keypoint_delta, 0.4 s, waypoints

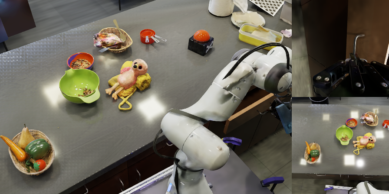R 629 1216 1043, -41 71 57, -40 -70 59, 6. Camera 1118, 0 73 68, 100 0 0

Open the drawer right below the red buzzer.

R518484466523523473525537470
